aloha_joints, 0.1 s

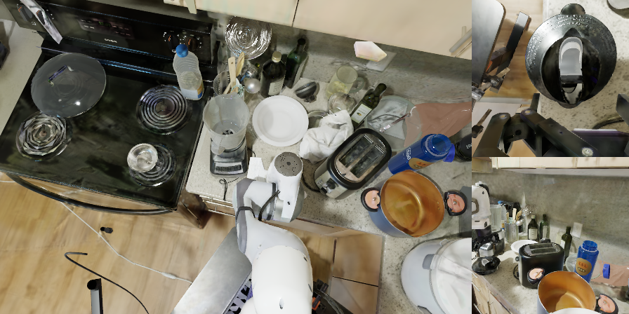R joints -12 -11 46 -149 10 141 89, 362 232 124, 1 -1 -100, 91 42 1, 88. Camera 107 213 1213, 24 18 -95, 58 -81 0
[-0.205, -0.186, 0.798, -2.606, 0.178, 2.469, 1.557, 1.00]

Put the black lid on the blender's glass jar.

[-0.249, -0.070, 0.830, -2.619, 0.062, 2.570, 1.640, 1.00]
